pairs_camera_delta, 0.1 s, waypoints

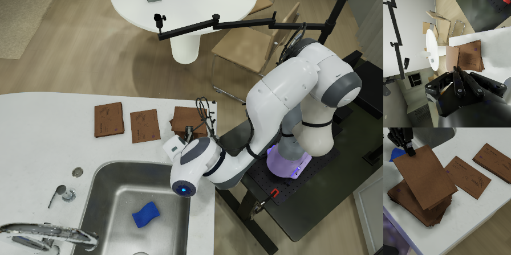R -8 17 1055, 4 -46 89, -6 89 46, 6. Camera 1039, 1 -55 -84

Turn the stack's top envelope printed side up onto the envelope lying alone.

position x=+13 y=-3 z=+2 rotation rx=-0.3 ry=+1.7 rz=-0.2 grip=-6
